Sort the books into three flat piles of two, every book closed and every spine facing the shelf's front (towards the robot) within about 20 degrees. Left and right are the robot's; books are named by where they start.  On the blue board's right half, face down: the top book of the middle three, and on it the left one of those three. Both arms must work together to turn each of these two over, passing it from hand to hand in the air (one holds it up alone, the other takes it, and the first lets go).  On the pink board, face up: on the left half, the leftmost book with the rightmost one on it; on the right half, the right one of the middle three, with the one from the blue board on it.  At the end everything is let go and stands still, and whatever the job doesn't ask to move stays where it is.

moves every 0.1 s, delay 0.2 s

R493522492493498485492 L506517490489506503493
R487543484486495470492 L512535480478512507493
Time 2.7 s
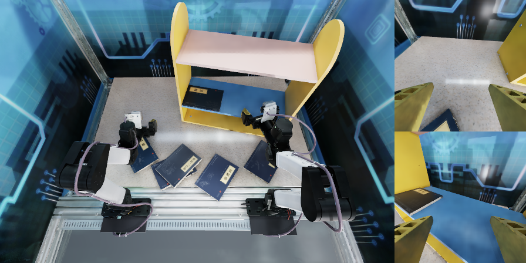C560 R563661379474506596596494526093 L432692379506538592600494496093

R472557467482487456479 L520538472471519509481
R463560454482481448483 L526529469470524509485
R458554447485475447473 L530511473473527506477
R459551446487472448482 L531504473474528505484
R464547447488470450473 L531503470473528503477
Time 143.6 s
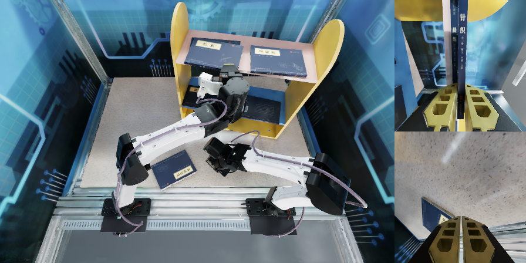C560 R516699324473593524571536440000 L526607378501499600500400499009

L498506500498498503491
L498505500498498503491
L498504500499498502491
L498504500499498502491
L498504500
L498504500
L498504500
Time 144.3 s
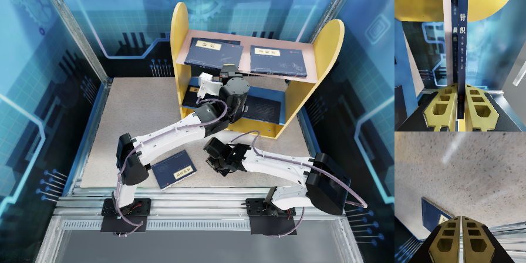C560 R516699324474593524571536440000 L526607378501500600500400500009

L498504500
L499504500
L499504500
L499504500
L500504500
L500504501499500502537
L500504501499500502537
L502502501500501500527
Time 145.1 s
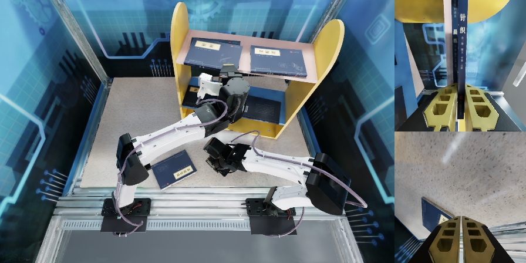C560 R516699324474593524571536440000 L525608378498500600502400500019

L506494500502504496500
L507490500503505494500
L507490500503505494500
L506490500503505494500
L505491500502504495500
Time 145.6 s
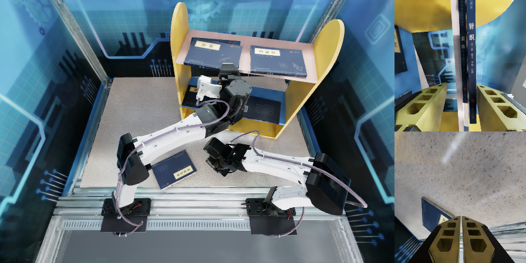C560 R516699324474593524571536440000 L523611378495503600507400503045

L504492500502503496500
L502494500501502497500
L501494500
L500496500
L499496500
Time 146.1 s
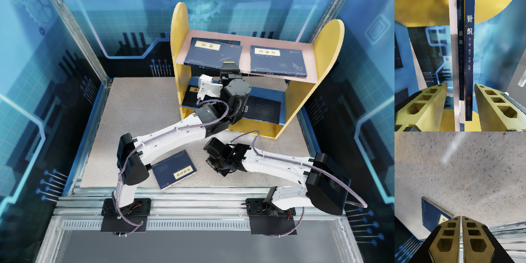C560 R516699324473593524571536440000 L525610378499502600504400502045

L499496500
L498496500
L499496500
L499497500
hold
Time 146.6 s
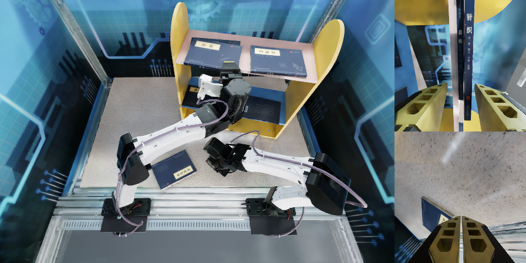C560 R516699324473593524571536440000 L525609378499501600502400501045

hold
L500503500
L500503500
L500503500
L500503500
L500503500
L500503500
L500503500
L496501492500499501500
L492499484501497500500
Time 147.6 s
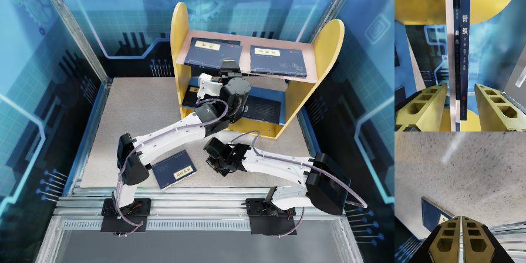C560 R516699324473593524571536440000 L525608378499501600502400501045

L490498477
L486490471501498498500
L486485465501499499500
L488485465501501499500
L479486478496500500500
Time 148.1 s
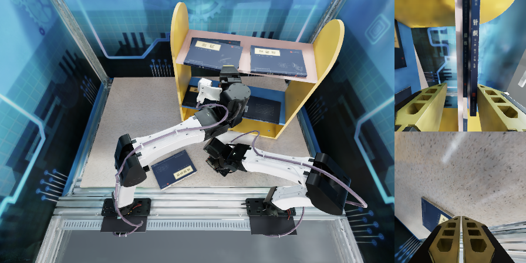C560 R516699324473593524571536440000 L525611374499502600504400502046

L469487491492499500500
L462487498488498501500
L458486503486498501500
L467487500490500500460
L478491495493501500460
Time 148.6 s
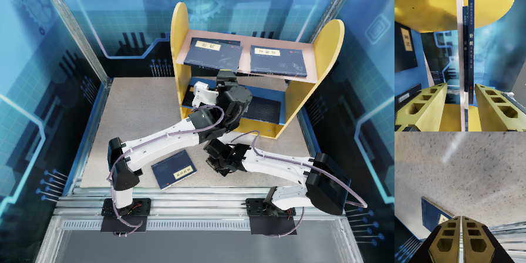C560 R516699324473593524571536440000 L519610371498512599507401512046

L488496492496502500475
L493493492
L493489493
L493486493501501497500
L493485494501501497500
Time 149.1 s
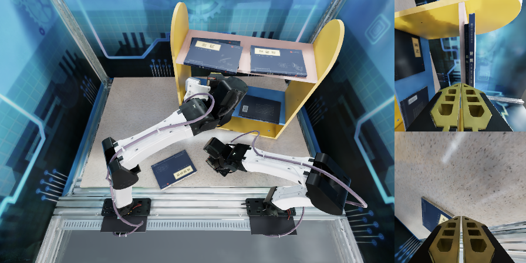C560 R516699324473593524571536440000 L515612372498519598510402519000

L494486495502500497500
L497490496
L500496498
hold
hold
